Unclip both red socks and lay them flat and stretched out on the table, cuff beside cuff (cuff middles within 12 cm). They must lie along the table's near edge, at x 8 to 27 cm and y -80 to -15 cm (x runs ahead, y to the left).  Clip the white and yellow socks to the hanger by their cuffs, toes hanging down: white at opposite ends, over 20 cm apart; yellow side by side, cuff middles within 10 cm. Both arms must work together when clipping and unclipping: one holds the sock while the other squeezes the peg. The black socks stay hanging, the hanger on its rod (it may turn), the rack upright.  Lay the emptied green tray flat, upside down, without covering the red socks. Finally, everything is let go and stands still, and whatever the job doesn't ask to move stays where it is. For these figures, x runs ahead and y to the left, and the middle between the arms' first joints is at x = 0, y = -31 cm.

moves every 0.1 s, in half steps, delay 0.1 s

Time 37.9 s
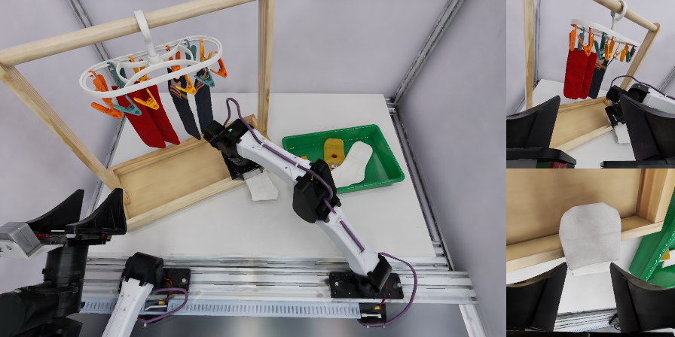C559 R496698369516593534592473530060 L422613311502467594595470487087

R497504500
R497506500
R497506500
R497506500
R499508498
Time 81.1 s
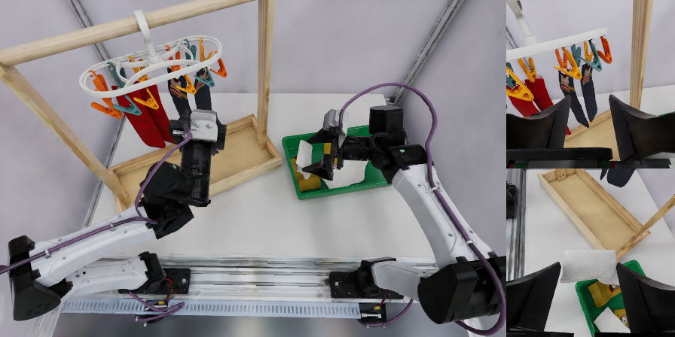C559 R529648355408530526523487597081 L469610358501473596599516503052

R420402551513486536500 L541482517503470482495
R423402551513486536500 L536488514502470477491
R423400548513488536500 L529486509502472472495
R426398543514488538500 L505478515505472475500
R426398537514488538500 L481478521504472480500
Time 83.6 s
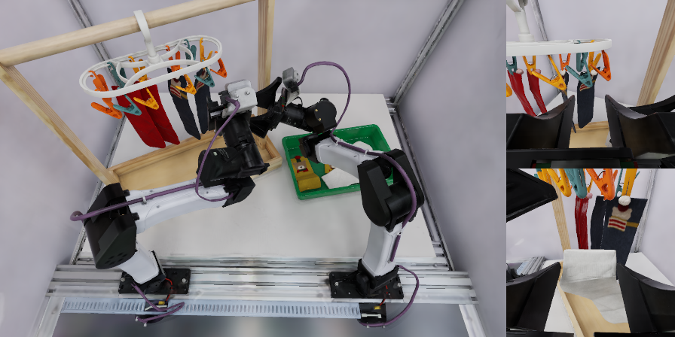C559 R488631380406468512511505599081 L477608368466473590593503536041

R497452481511494509500
R496454483509492508500
R497460484508494506500
R497472487507496505500
R498490491
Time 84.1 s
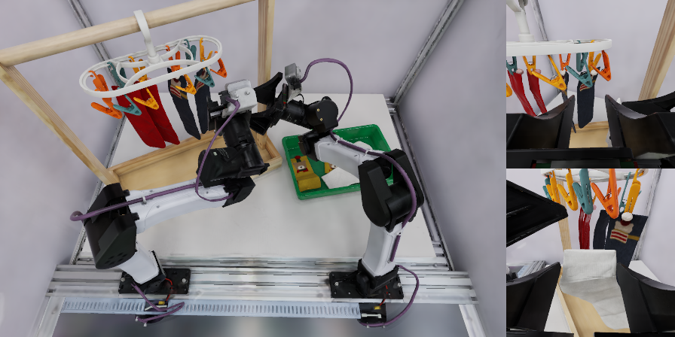C559 R488625378407463509509501600081 L477608368466473590593503536041

R500498494
hold
hold
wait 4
L495508510
L490514519
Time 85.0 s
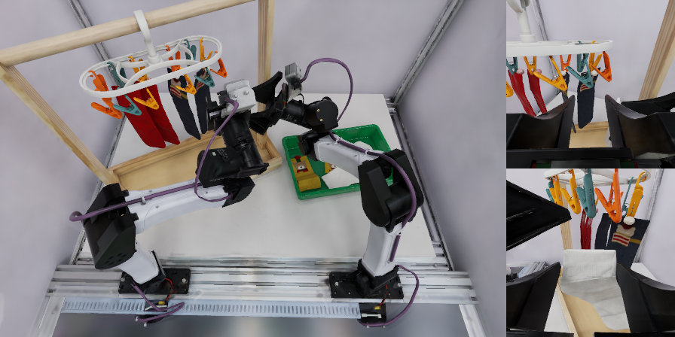C559 R488625378408463508509500600081 L477608368466473590593502536041

L485520529498500501494
L486530533498500504494
L493534535495502507493
L497536537495504507500
L500532537494504508500
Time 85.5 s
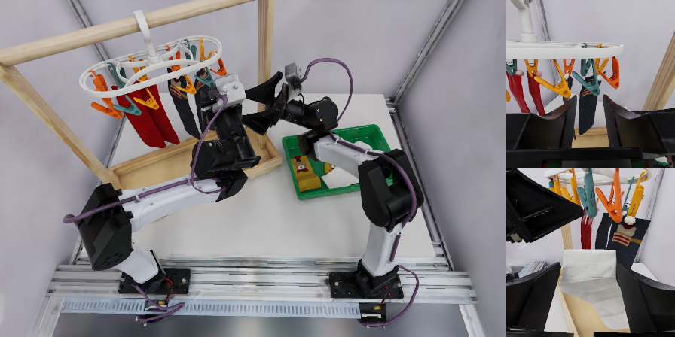C559 R488625377407463508508500600081 L472609374464472589593499538034

L497526537495504507500
L497522537495504507500
L499522538494504505500
L497516530494504505505
L496510522495502504505
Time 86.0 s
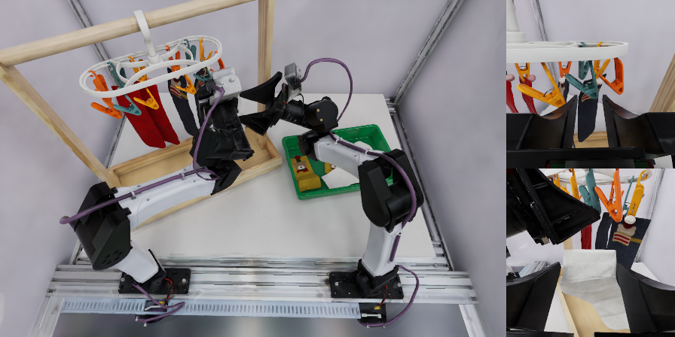C559 R488625378407463508508501600081 L470611380465472589593501537034

L491498511497502503515
L487490501497502500512
L486482496497502500515
L485478495499500498508
R484504500498496501500 L490476498499500498506
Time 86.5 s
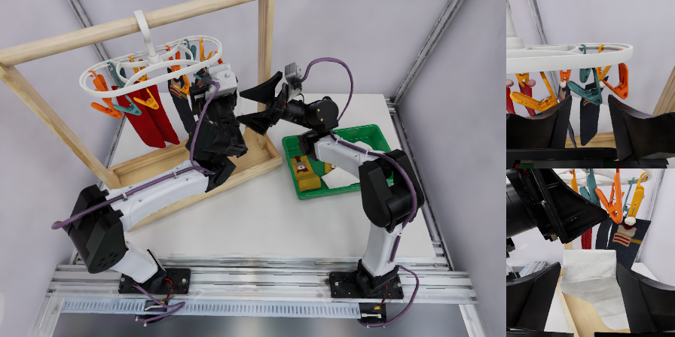C559 R488625377407463508508500600081 L468609381466472590593502536053

R469502503500492506500 L497476503
R456502504499488508500 L501474504
R443502507499486511500 L501470502
R438510511498484513500 L501480502497498500494
R441512514498486513500 L503488503497498500494
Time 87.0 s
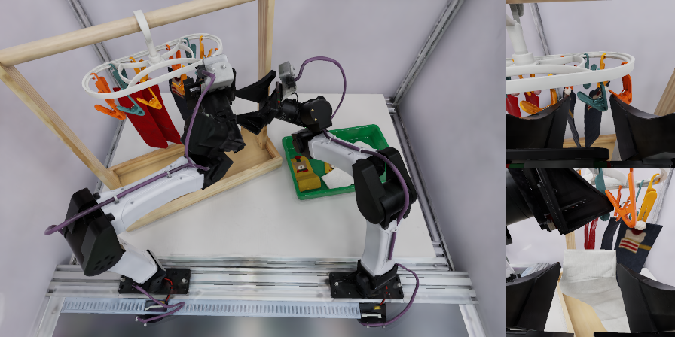C559 R481624377408461502502499600081 L467603381466472590593502536055

R444506514497486515500 L505496503497498500489
R447502512497486515500 L507502505497498500489
R461500510498490513500 L507504505497498500489
R464502510495492512500 L510506505497498500489
R468502512495494512500 L511506506496498501489
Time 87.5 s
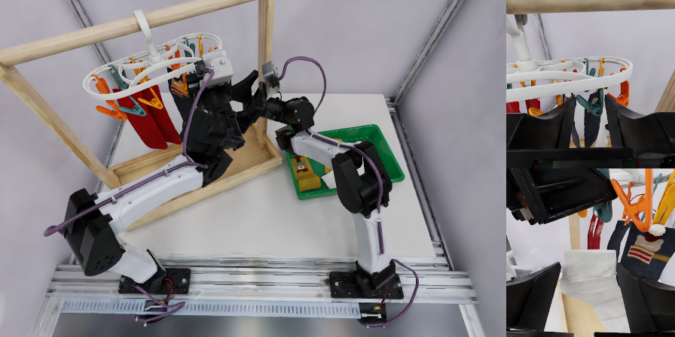C559 R474625377410457494494499600081 L467602381466472590593501536039

R469502513496496511500 L511506506496498501489
R471500515494496511500 L511508506496498501489
R476498515494498508500 L511510506497498500489
R482494516494500508500 L511512506497498500489
R485494516494500508500 L510510505497510500489
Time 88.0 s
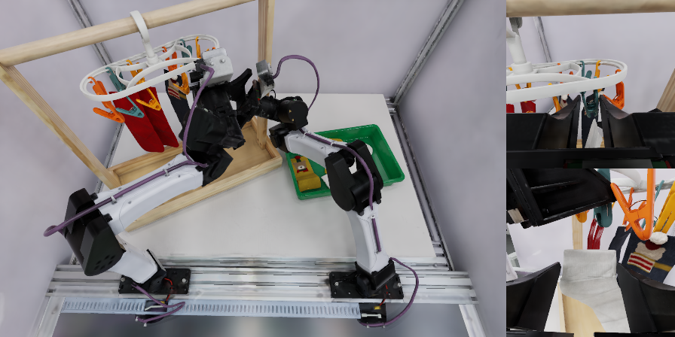C559 R470622377412454490490497599081 L468601381466472590594501535022

R486496517492500507500 L504508502497524500489
R486496517491502505500 L501508502497530503490
R486504517490502504500 L496504495497540503490
R486510517489502502500 L495506497498548501494
R486510517490502504500 L499512498498538501494
